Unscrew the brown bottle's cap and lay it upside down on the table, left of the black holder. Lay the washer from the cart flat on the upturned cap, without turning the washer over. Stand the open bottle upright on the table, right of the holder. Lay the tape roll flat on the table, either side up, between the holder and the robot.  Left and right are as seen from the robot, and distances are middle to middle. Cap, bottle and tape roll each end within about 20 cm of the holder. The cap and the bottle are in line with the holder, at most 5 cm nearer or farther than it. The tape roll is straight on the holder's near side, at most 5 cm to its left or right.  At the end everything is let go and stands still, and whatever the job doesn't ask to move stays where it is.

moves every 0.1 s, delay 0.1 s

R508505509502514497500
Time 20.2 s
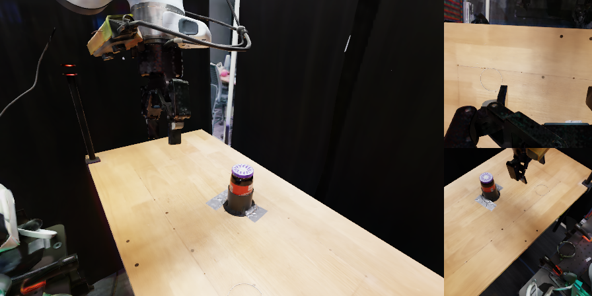C527 R473547340502595470439525575084e391449278

R517510518504528494500
R529517530506547489500
R539522541508560487500
R544527548510568487500
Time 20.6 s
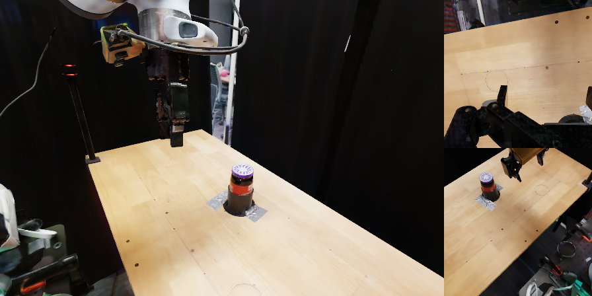C527 R478550343503596473465527590084e395449280

R546529552511572487500
R547532553510574489500
R547532554510575490500
R547534554510575492500
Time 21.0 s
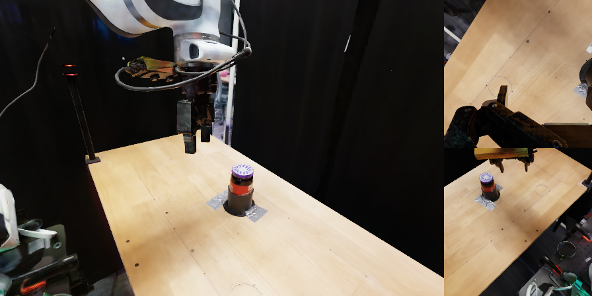C527 R490559356502598481536517592084e409452289

R547535554510576493500
R547537553510575494500
R548539552510575495500
R545541550509570497500
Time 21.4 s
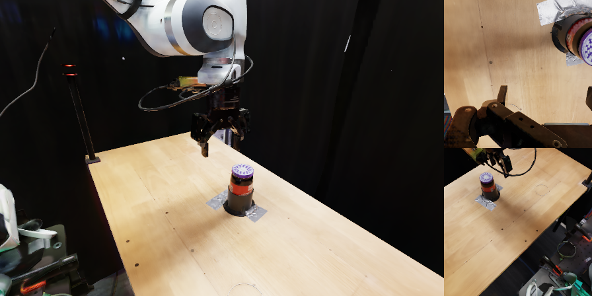C527 R503569370501600490590503543084e423459297

R542542548509566498500
R533535540507551499500
R526527532506539500500
R517515522504524500500
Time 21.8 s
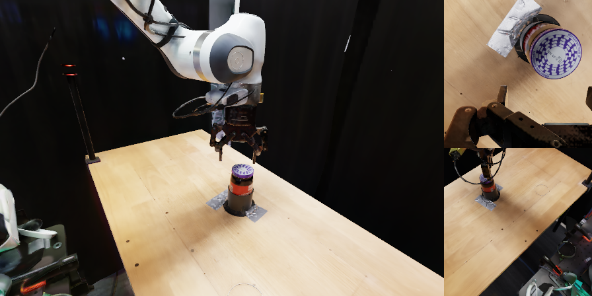C527 R514581380501600498599499483084e434468305

R511505515503514500500
R507498510502507500500
R504496508502505501500
R503497507502503501500
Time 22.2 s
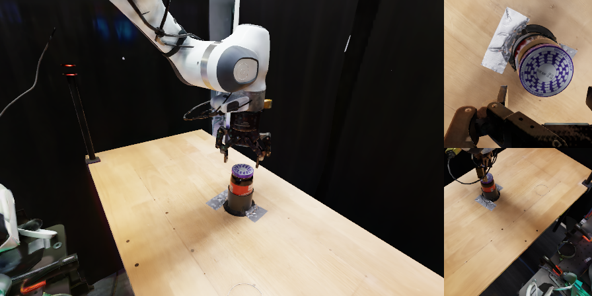C527 R517584384501600499595499470084e437471308

R502499505
R501501502
hold
hold
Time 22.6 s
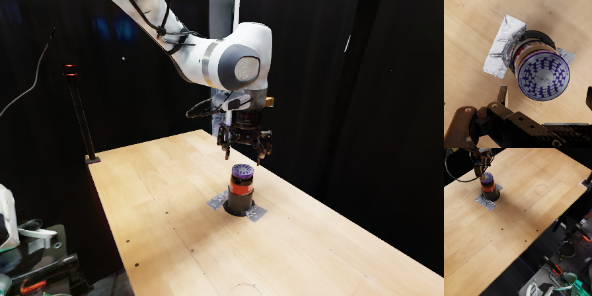C527 R518583385501600501595500467084e437472308

hold
R498499499
R498498499
R498498498
R499498498
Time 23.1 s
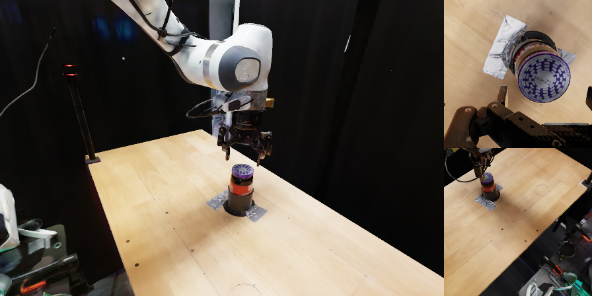C527 R518584385500600501594500467084e437472309

R499499498
R499499499
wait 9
R501505501
R501512502
R503521504
R505529506
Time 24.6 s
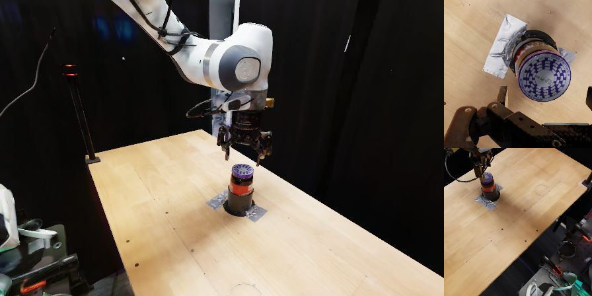C527 R518584385500600501594500467084e437472309

R506530507
R508527509e506516516
R509519509e502512515
R509511509
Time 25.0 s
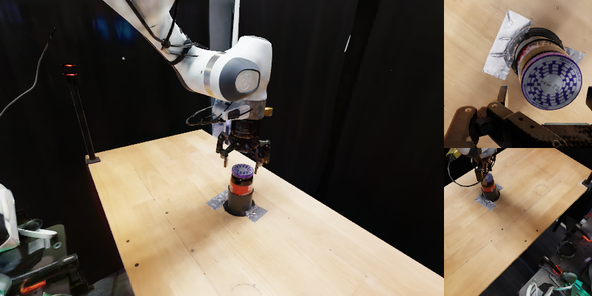C527 R517590385498600499594502467084e439474311

R508506508502500497460
R507504507502500498460
R507505506502500498460
R506506505502499498460
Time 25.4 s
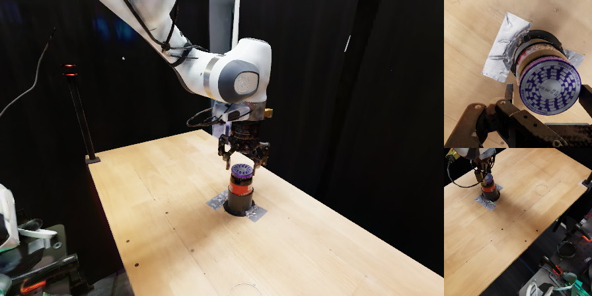C527 R518591385499600499594501467069e438475313

R504508506502486498460
R504508505502473499460e502505504
R504508505502456499460e505505501
R503509506502444499490
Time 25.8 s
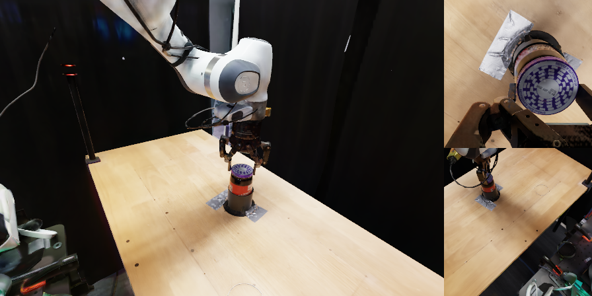C527 R518591385499600499598501482066e438475312

R503509506502437499490
R502508505501433499490
R501508505501432499490
R500508505501431499490
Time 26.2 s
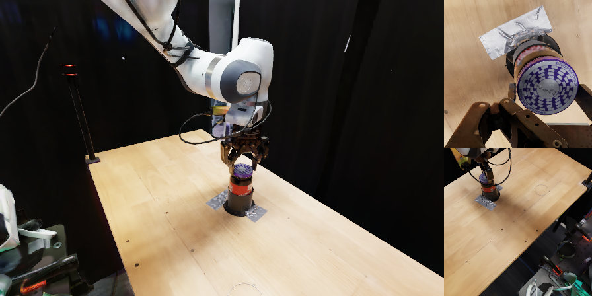C527 R518591386499600500591501542066e439475311

R500508504500432500490
R499508504500433500490
R498509503500446500490
R498509502499457500490
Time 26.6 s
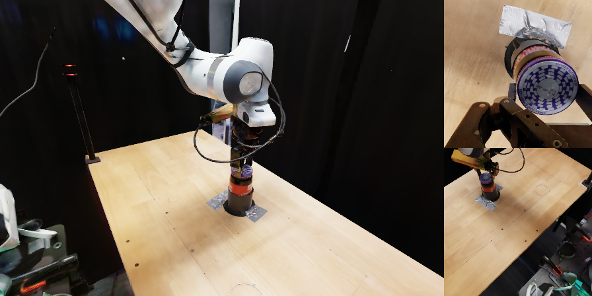C527 R518590387499600501545500590066e442476309

R497508502499473500518
R497508501499485500518
R497503501498492497518
R498497500498496494512
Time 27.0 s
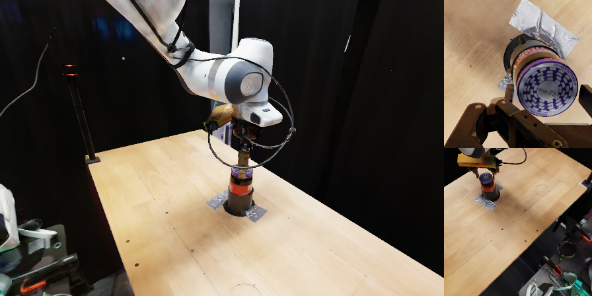C527 R518591387499600501519499598075e442476308

R500490499495499484500
R499484498494501475500
R494484498491505463500
R487485498490507455500
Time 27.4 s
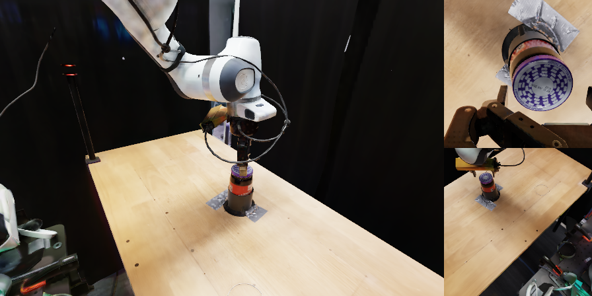C527 R519589388513599496518501598084e439474309

R483490497490508454500
R484493498494505464500
R487495498495505463500
R493498496493504460500
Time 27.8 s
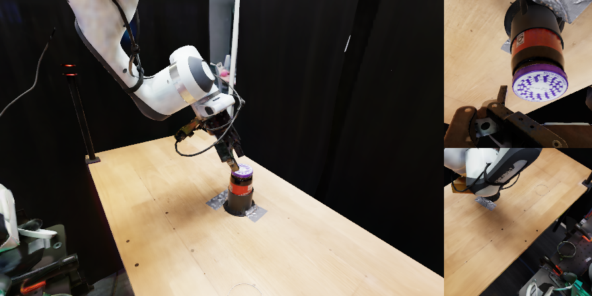C527 R516587389552584483526504597084e427470316

R496499495490505456500
R494505500488504455500
R495509505488502454500
R499512509487501455500
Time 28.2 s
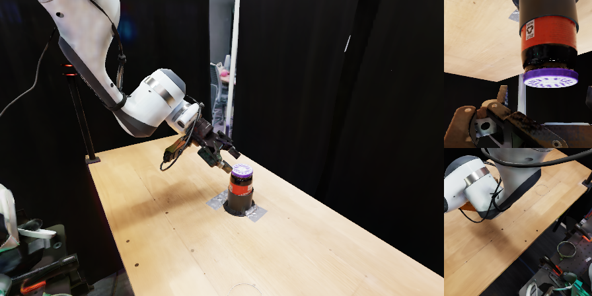C527 R514586386580553471533503594084e419474325

R503513512487500455500
R506512514490499463500
R507511516492498470500
R508508515496497481500
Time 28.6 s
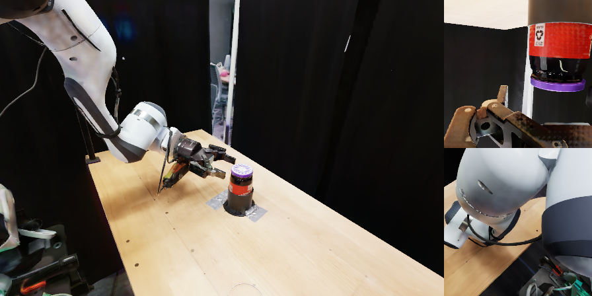C527 R511589385592514463537501593084e413488340

R509503514498497489500
R508500512500496494500
R507498510501496497500
R504500509500496498500
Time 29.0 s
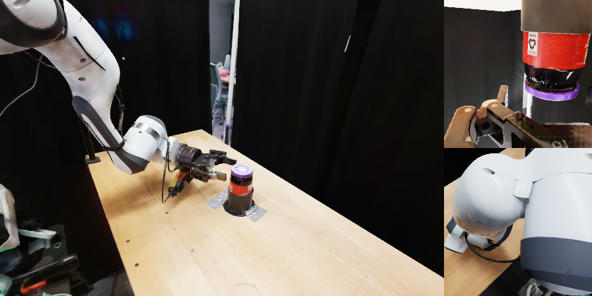C527 R513590386593502462538500593084e411496345

R502502508500496498500
R501504506500497499500
R500505504
R500505502
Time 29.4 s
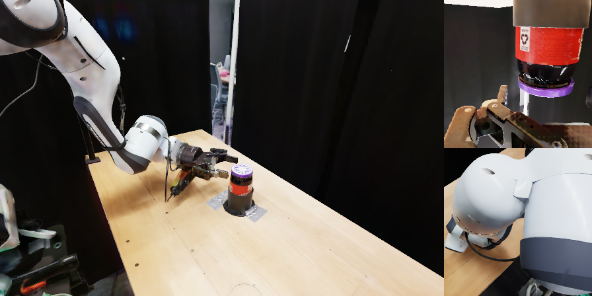C527 R514589388594501465535499594084e411497345

R500504502
R500502501
hold
hold
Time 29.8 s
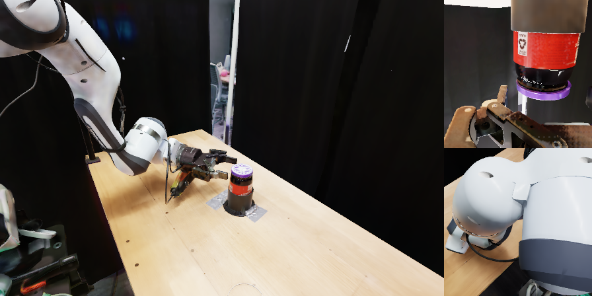C527 R513590389594500466534499594084e411497345

hold
hold
hold
hold
hold
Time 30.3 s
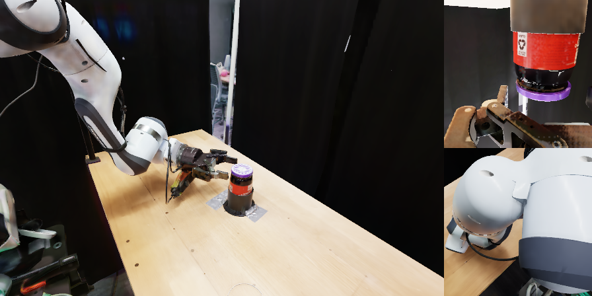C527 R514590389594501465535499594084e412497345

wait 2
R505499498
R511500496
R519500493
R524501491
R523502493
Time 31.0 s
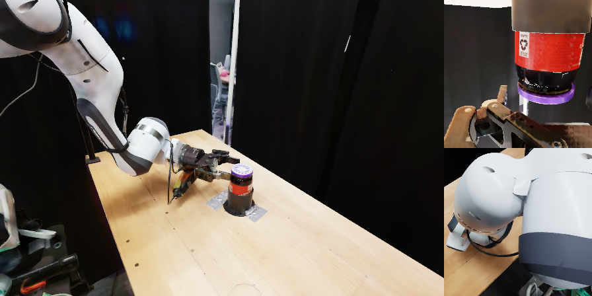C527 R516590387594500465535499594084e413497345

R520503495
R512502499
R506503502
R501503504500498500460
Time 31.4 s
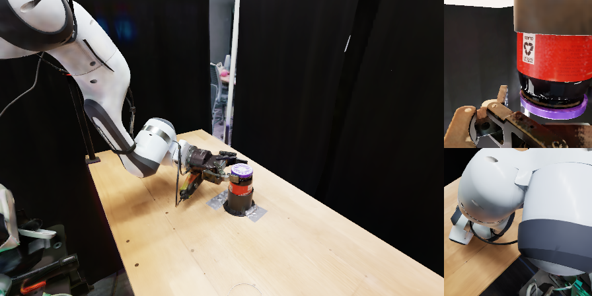C527 R521590385593501464536499593084e416497344

R500503504500498500460
R500503504500498500460
R500503503500499500460
R500497502500499500460
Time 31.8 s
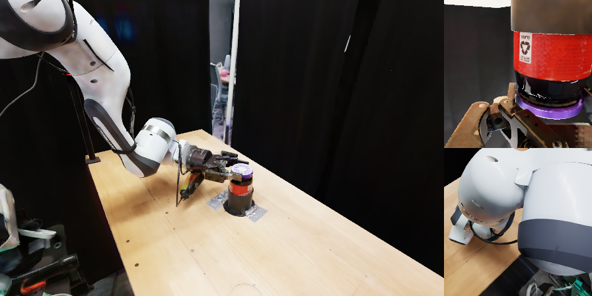C527 R522590385594501465535499594066e416497344

R500492501500499500460
R498483503497499502460
R496475505494499505490
R490470513481498513490
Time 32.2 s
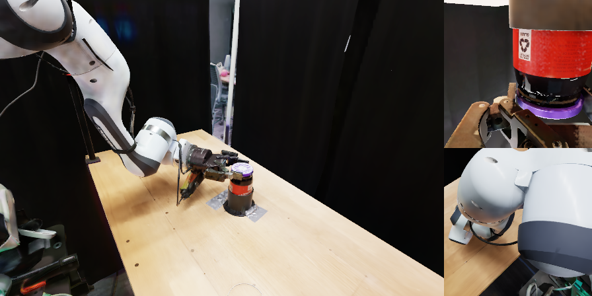C527 R522588386594500465535500594066e415497344

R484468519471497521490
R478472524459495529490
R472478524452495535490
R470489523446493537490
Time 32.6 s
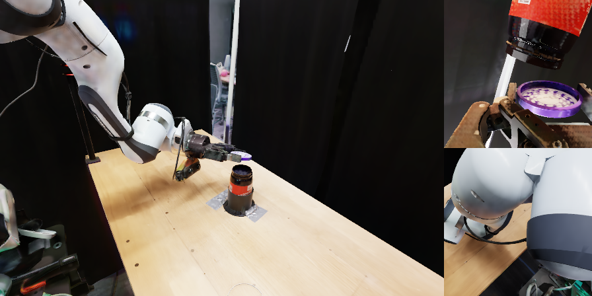C527 R519581394595506468528533590061e414491342

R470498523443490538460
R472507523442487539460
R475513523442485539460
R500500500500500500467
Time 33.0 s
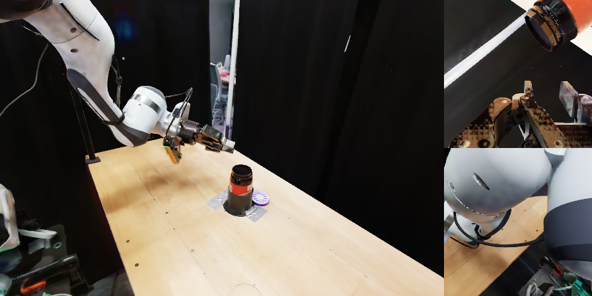C527 R510580402593521471500582558029e412486339

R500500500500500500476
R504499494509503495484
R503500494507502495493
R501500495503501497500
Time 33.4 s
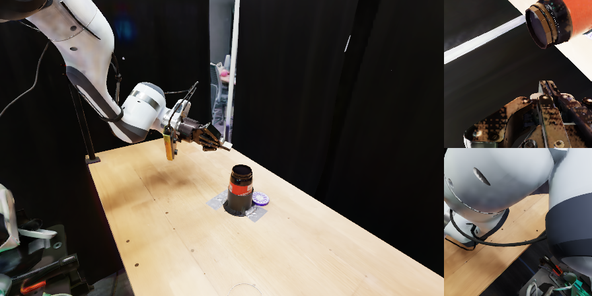C527 R509580404592524471493586550000e413486339

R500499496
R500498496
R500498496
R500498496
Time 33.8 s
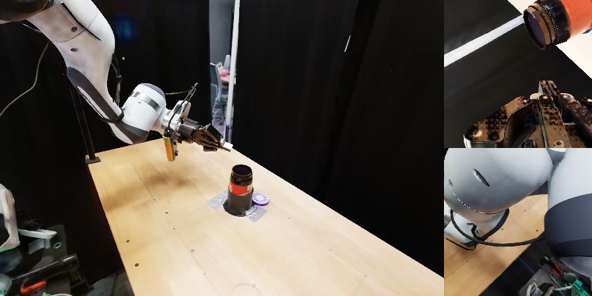C527 R509581404593524471494585552000e413486339

R499498496
R499498497
R498497498
R498497499
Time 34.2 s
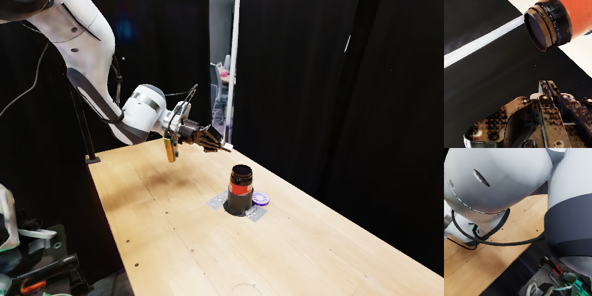C527 R510581403593523471495585552000e413486339

R499497499
R499497499
R500498499
hold
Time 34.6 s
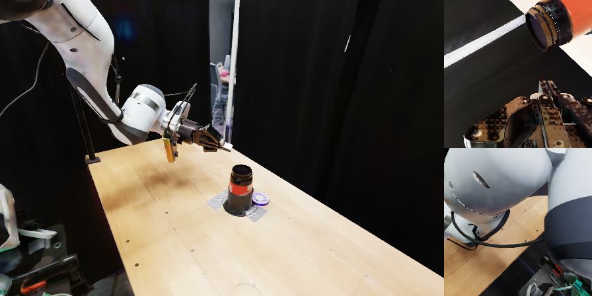C527 R509580403593523471495586552000e412486339

hold
hold
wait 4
R498501495506504511540
R496501489512507521540
